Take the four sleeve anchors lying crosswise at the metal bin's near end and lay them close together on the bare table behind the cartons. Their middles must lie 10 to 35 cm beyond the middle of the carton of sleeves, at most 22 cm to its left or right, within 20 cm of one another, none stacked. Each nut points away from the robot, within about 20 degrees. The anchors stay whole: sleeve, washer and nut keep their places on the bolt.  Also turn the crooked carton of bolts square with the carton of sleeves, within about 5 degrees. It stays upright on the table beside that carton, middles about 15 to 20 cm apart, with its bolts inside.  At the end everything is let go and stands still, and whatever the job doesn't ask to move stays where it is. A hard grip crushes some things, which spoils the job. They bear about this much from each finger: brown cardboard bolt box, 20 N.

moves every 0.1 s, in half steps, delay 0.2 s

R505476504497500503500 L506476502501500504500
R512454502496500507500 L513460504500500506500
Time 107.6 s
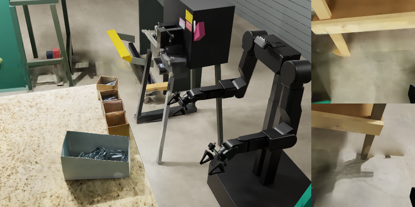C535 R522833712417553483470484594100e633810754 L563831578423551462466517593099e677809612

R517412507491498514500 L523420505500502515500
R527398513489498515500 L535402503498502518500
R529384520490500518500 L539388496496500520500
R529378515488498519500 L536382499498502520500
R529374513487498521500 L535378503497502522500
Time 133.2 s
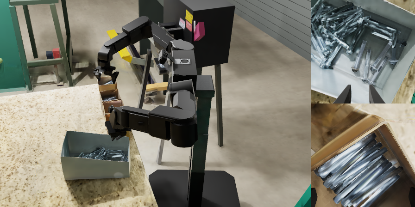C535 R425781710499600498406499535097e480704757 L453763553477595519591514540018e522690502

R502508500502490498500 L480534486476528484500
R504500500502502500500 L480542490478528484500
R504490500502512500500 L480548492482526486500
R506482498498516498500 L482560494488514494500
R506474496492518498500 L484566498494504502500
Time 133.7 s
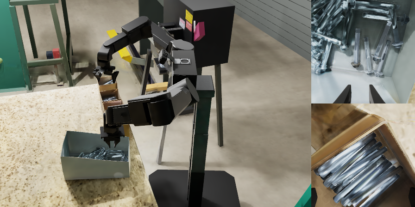C535 R425781710499600500406499534098e480703757 L451773550495600506599504515018e503680511

R506468496492518502500 L492570502496504504500
R512462500482518502500 L498564504
R518456496472520503500 L504558508500504502500
R516460500474526509500e555490533 L502534506
R518468498478526512500e557494533 L504512510
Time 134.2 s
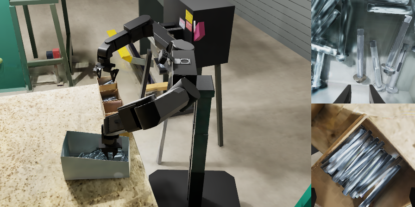C535 R425774710499599489414504551099e485702760 L448790549491600503599509514018e492685513

R530478495482522510500 L498498508
R536486495480524508500 L500498508
R534482493478524510500 L500500508
R534480491478524512500 L500500506
R536480491480524510500 L500500504
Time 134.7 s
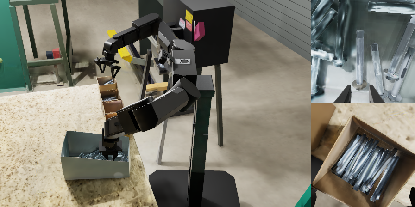C535 R428769711483595475430506571099e498703768 L448791549491600503599508514018e491686513

R538480491480524510500
R534478491480524512500
R536478491480524512500
R536480491480524512500
R538480489478522512500
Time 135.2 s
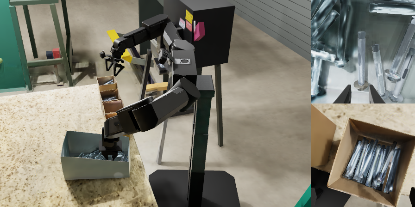C535 R433766712465588468451512586099e511706773 L448791549491600503599509513018e491686513

R536482489480522510500
R534484491484520508500
R530488487488512506500
R526490489488510506500
R524492491488512506500
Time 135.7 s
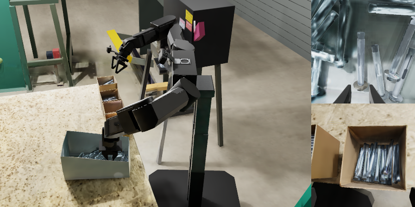C535 R438762712450579465468521592099e522708776 L448791550491600503599509513018e491686513

R526492495488514504500
R522496492492506502500
R520496492492506502500
R518494494492510504500
R520496494494504502500
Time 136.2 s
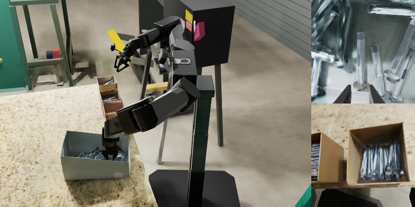C535 R440760712442574465477527594099e527709776 L448791550491600503599509513018e491686513

R516498492
R510500494
R510500494
R510500496
R510500494
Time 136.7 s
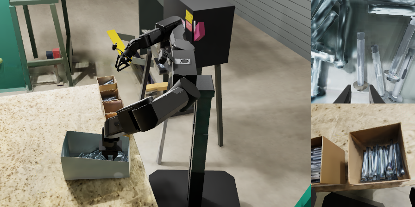C535 R441759712440572465479528594099e528710777 L448791550491600503599509513018e491686513

R508500498
R506500496
hold
hold
hold
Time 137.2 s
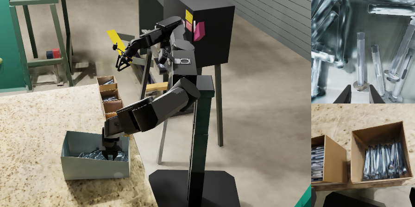C535 R442759712440572464479529593099e529710777 L448791550491600503599509513018e490687514

hold
L498518500500500496500
L496536500500498494500
L494530496496498496500
L486520490
L482518492498500502500
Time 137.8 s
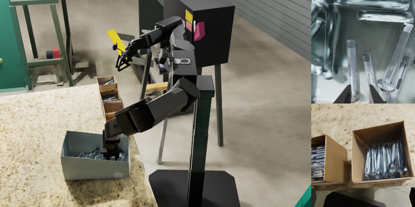C535 R442759712440572464479529593099e529710777 L450796551495600504599504513018e487688515

L488518492
L486514490
L482512492
L486516492
L488510492
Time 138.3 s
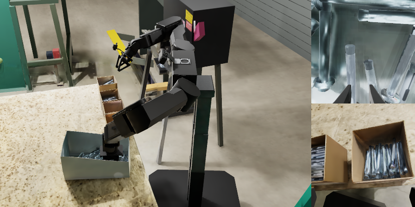C535 R442759711440572464479529593099e529710777 L449800551495600505599504512018e484691516

L490512490
L492518490
L494524488
L498526486496496496500
L504526482496496496500
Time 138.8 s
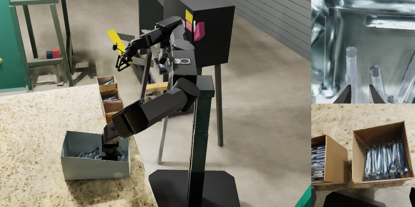C535 R442759711441572464478529593099e529710777 L447801552492600506599507512018e483691516

L506526482496496494500
L510526480496496494500
L510526480494496494500
L510526480494496494500
L510526480496496494500
L510526480496496494500
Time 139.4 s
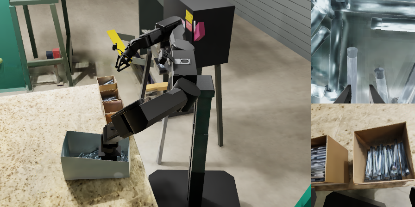C535 R442759711441572464478529593099e528710777 L446801552492600506599507512018e482691517

L510526478494496494500
L512526478496496494500
L512526480496496494500
L512526480496496494500
L500500500500500500500 B500500500
L500500500
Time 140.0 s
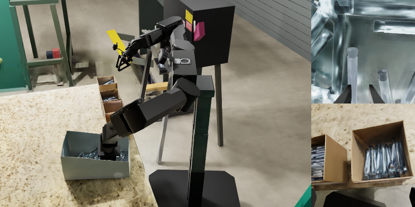C535 R443759712440572464479529593099e529710777 L445801553492600505599507510017e481691517

L502492498
L498492494
L498494496
L500498496
L500498496
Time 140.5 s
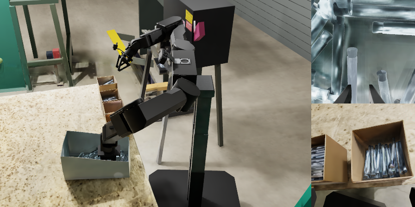C535 R442759712440572464479529593099e530710777 L445801553492600505599507510017e482691517

L500476490500498498506
L500456484498498496506
L483448478498498494500
L479456472500498490500
L475478471496494496500
L470484483496494504500
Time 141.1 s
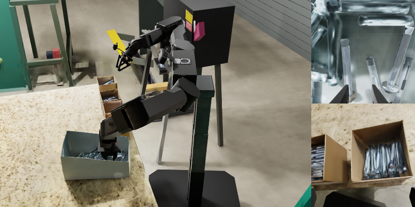C535 R442759712440572464479529593099e530710777 L448794551502600506600498507023e484687518

L486492494
L486492494
L488492494
L488492494
L490494496
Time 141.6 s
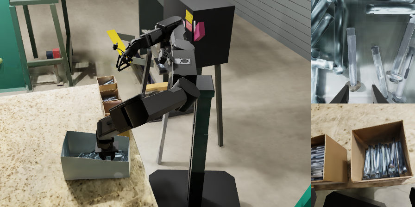C535 R443759712440572464479529593099e530710777 L446793550501600505600498508023e483686518

L494496498
hold
hold
hold
hold
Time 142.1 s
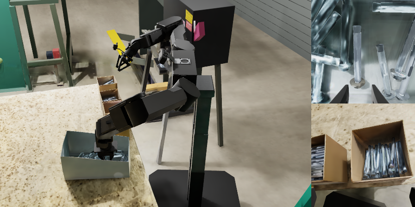C535 R443759712440572464479529593099e530710777 L445792549500600504600500509023e483685519

L500510498
L500516496
L502522494496500498500
L504516498
L510522498
L508524496
L510526496
L508524494
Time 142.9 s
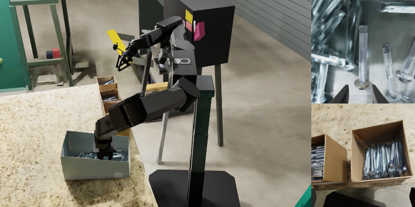C535 R443759712440572464479529593099e530710777 L444794549500600504599500511023e482686519

L506516496
L506514498
L504510498
L506510498
L506510498
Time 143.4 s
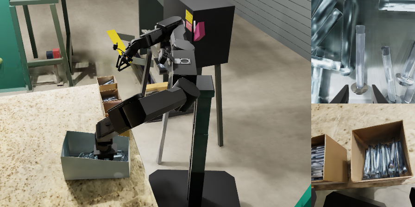C535 R443759712440572464479529593099e530710777 L444795548500600504599500511023e481687519

L506510498
L506508500
L502504500
hold
hold
hold
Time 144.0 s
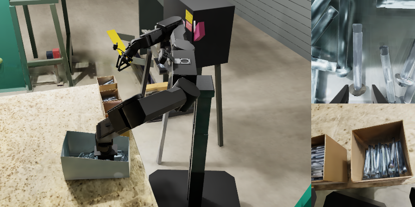C535 R443759712440572464479529593099e530710777 L445797548501600503600499510023e481688519

hold
L502506502
L504510504
L506514504
L504514504
L504514504
L504514504
L502510504
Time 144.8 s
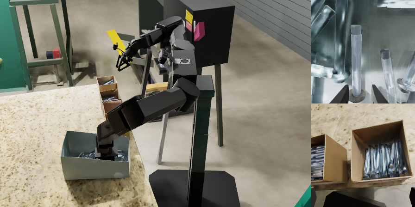C535 R443759712440572464479529593099e530710777 L445800548501600503599499510023e480689519

L500510502
L498510502
L498508500
hold
L494498502
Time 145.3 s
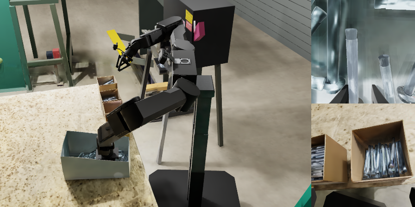C535 R443759712440572464479529593099e530710777 L446803548501600503599499510023e479691519

L494498502
L496498502
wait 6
L502500500500498500494
L506500502500498500494
L508500504
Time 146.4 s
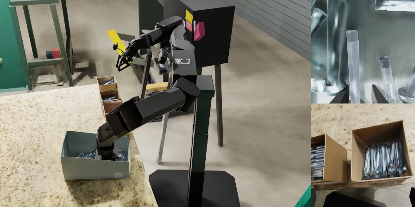C535 R443759712440572464479529593099e530710777 L445802549500600503599499510021e478691520

L508500510
L506500508500500500495
L508500508500502500495
L508500508
L510500510
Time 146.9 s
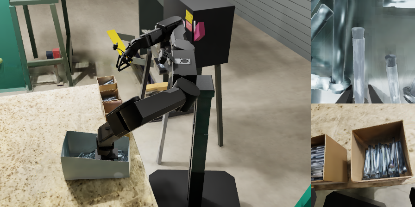C535 R443759712440572464479529593099e530710777 L445802548499600501599501511012e478691520

L508500510
L508500510
L506500506502500498488
L504500504502500498488
L502500502500500500492
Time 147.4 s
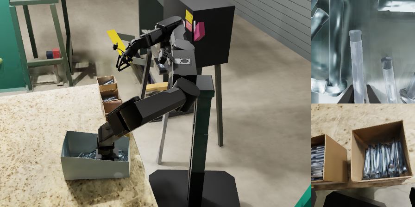C535 R443759712440572464479529593099e530710777 L445802549499600502599500510008e478691520

L502500500500500500492
L502500502500500498492
L502480500
L500458500
L494426500
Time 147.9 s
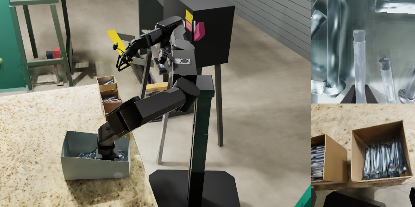C535 R443759712440572464479529593099e530710777 L447802549502600502599498510008e480689520

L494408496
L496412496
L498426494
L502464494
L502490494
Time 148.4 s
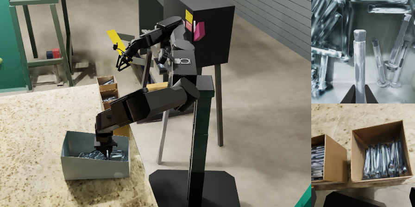C535 R443759712440572464479529593099e530710777 L446782550501600501600499509003e486680520

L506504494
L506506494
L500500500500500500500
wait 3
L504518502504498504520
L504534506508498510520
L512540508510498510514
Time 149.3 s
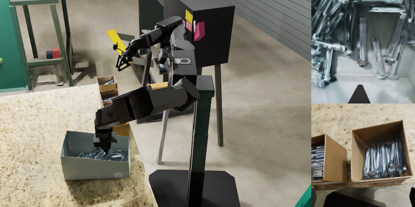C535 R443759712440572464479529593099e530710777 L444780551498600501600501510004e489679519

L518542510510496504500
L512532508508500506500
L506522504506500504500
L508518504506498502500
L504518502504498504500
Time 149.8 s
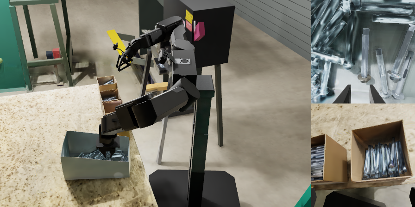C535 R443759712440572464479529593099e530710777 L446788552492599508599507512018e490684515

L506520502
L508522502504500504500
L506520502504500504500
L508516502
L504510500
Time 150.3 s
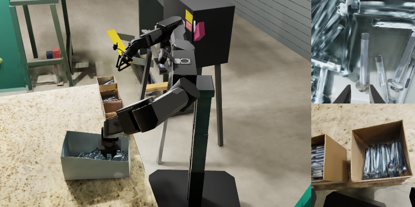C535 R443759712440572464479529593099e530710777 L446791553488599511599511513018e491687513

L502506500
L500504498
L502504498
L502504498
L500504498
L502504500
hold
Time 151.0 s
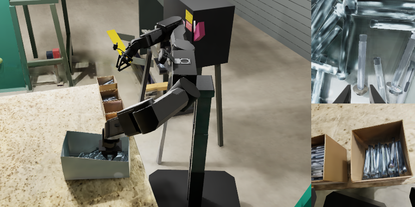C535 R443759712440572464479529593099e530710777 L447792553488599511599511513018e491688512

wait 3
L500518500
L498532500
L502528500
L494520496
L488516498
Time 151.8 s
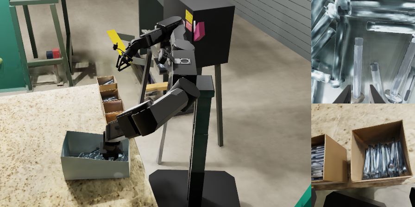C535 R443759712440572464479529593099e530710777 L448797553489599512599509513018e489691512

L490520496
L488512494
L484506494
L482508494
L484514494
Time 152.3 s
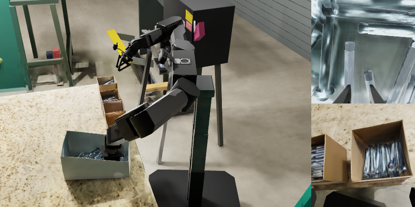C535 R443759712440572464479529593099e530710777 L448801554489598513599509514018e487693513

L488520492
L492520490
L498520486
L502514488
L494504492
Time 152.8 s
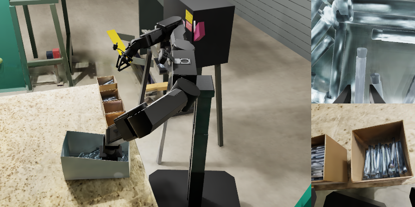C535 R443759712440572464479529593099e530710777 L447803554487598514598511514018e485694513

L492500492
L492502492
L494500494
L496500494
L496500496
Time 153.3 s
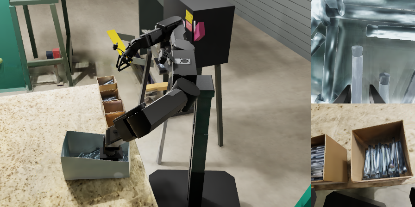C535 R443759712440572464479529593099e530710777 L447803554488599513599510513018e484694514

L496500496
L496500496
L496500496
L496500496
L496500496
L496500496
L496500496
L496500496
L496502496500498502493
L496506496500498502493
L496506494500498502483
L500504496500500500488
L502504496500500500492
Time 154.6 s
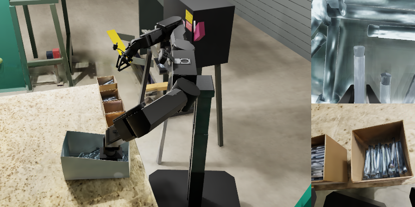C535 R442759712440572464479529593099e530710777 L446803554488598513599511513008e484694514

L500502496500500500492
L502504496498500500492
L504482496
L506460498
L512428504
L508402514506498504492
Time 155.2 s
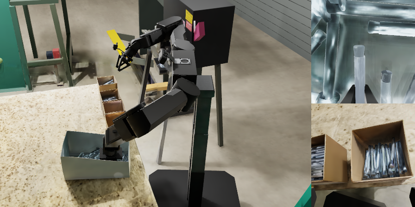C535 R443759712440572464479529593099e530710777 L447802551489599509599510511008e486692514

L512408516508498504492
L514422516508500502492
L514458514506500500492
L508484514
L512500512
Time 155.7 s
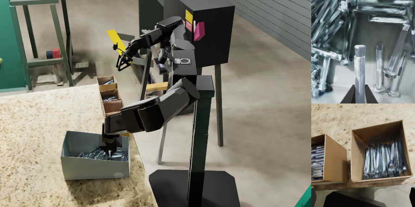C535 R443759712440572464479529593099e530710777 L447782552487599509599512512008e496685511

L514500512
L512500512
L508498510
L502496506
L502498502
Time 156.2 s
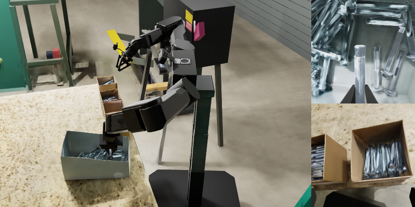C535 R443759712440572464479529593099e530710777 L448783553488599511599510513008e498685511

L500498500
L500498502
hold
hold
hold
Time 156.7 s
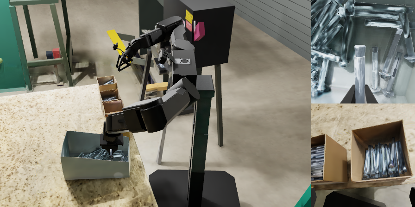C535 R443759712440572464479529593099e530710777 L449783553488599512599510513008e497683512

hold
L490480508500508500492
L482460518500516498492
L457438533498524500492
L435424542496530502492
L431440538496532504492
L435462534496532506492
L439486534494534504492
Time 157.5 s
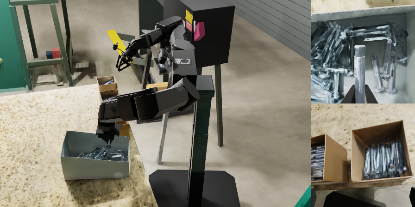C535 R443759712440572464479529593099e530710777 L444769563496598517599506490008e491676519

L445500539496534500492
L441504543496536502492
L439502546498534504492
L439504550498534502492
L441504549498534502492
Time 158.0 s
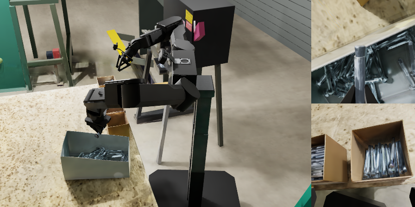C535 R443759712440572464479529593099e530710777 L433767574499599517590508458008e479674530

L439504554498534502492
L441506553498534502492
L443508555500534502492
L447510553500534500492
L453516551500534500492
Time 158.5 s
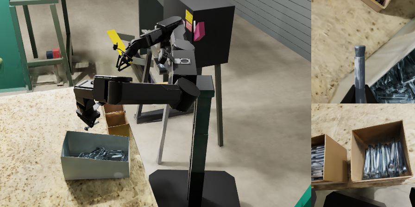C535 R443759712440572464479529593099e530710777 L421767585504599515571508430008e467678541

L453520551500534500492
L459528547500534498492
L459534539496534500492
L461550533496526500492
L459560535498520502492
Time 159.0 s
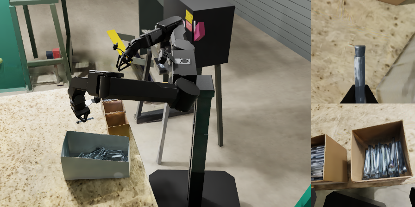C535 R443759712440572464479529593099e530710777 L411769597509598516544510411008e457681554

L463558529500514500492
L469564525500512500492
L467570521500512504492
L473580523500512500492
L480580516498510498492
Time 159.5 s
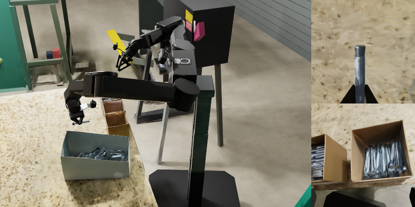C535 R443759712440572464479529593099e530710777 L403781605509598518530514406008e450688564

L484570508496504500492
L488558502496504502492
L488548502
L492542504e489522530
L494536504e491518528
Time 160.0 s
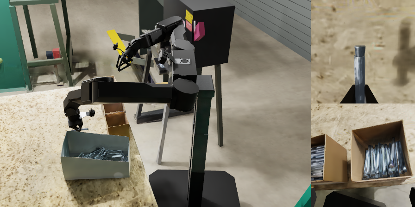C535 R443759712440572464479529593099e530710777 L401794608511598518526515404008e446697569

L496532502
L496530502
L500532502
L500530504
L498528504
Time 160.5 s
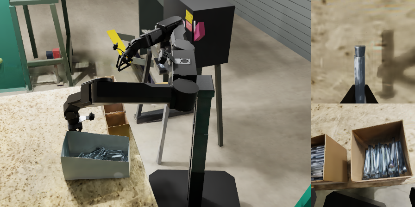C535 R443759712440572464479529593099e530710777 L400799607510598517525514404008e445700572

L498526504
L498522502e495508522
L498518504e495506522
L496510502
L494508504
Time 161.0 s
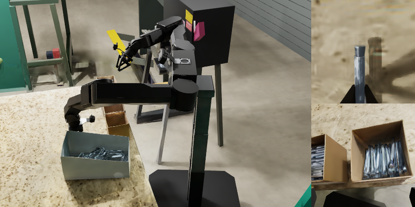C535 R443759712440572464479529593099e530710777 L401803607511598517525513404008e444701573

L494506504
L494506504
L496504504
L498504500
L500506498
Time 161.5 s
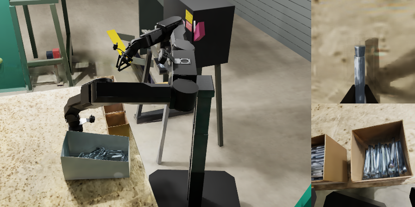C535 R443759712440572464479529593099e530710777 L400803608510598516525513404008e444702574

L502506500
L504506500
L502504500
hold
hold
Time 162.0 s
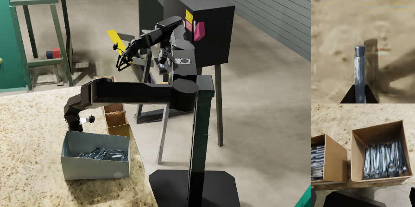C535 R443759712440572464479529593099e530710777 L399803608510598516525513404008e444702575

hold
L502502500502502500515
L502500502502502500515
L502500498500500498512
hold
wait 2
